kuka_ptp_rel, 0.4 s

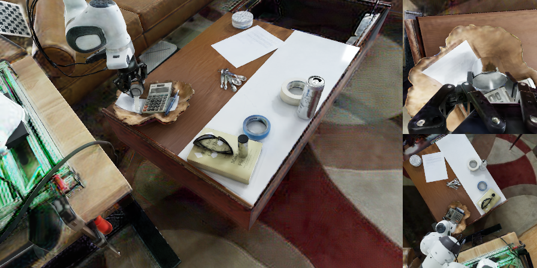R joints 30 68 5 -116 52 187 63, 379 199 58, -1 1 -100, 99 12 -1, 52. Camera 153 -582 725, 32 52 -79, 77 -63 -10

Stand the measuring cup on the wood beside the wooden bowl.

PTP_REL {A1 6.65, A2 -13.27, A3 -6.09, A4 -9.09, A5 -0.76, A6 -6.62, A7 3.37}
GRIP(35.0)
